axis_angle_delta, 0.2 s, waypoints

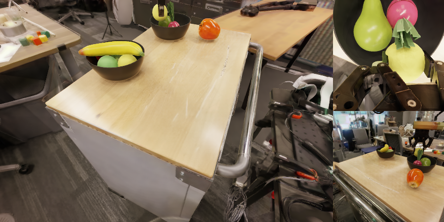R 716 -200 98, -2 0 -100, -48 88 1, 49. Camera 407 443 300, 27 -62 -73, -91 -40 0

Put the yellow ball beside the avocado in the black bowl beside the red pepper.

position: 0.3 0.3 -2.4; rotation: 0.02 -0.17 0.99 5.6; gripper: 0.9
